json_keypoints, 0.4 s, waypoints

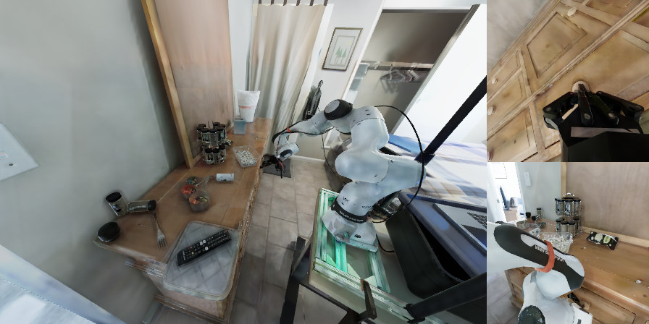R 547 -382 109, 68 18 -71, 24 86 44, 0. Camera 234 598 801, 38 -75 -54, -88 -47 4
{"arm": {"points": [465.8, -403.7, 195.2, 544.6, -390.9, 105.0, 549.4, -373.5, 113.9]}}

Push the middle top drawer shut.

{"arm": {"points": [473.9, -406.7, 191.0, 553.9, -393.9, 101.9, 558.9, -376.8, 111.1]}}
